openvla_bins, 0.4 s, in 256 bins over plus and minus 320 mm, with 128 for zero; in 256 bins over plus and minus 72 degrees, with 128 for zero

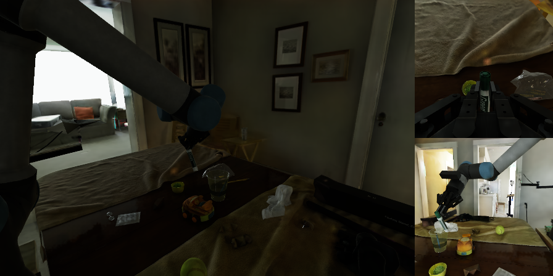R -71 29 812, -31 53 79, 84 -23 49, 12. Camera 477, -2 -96 -26

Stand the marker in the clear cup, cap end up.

165 127 132 143 142 154 0
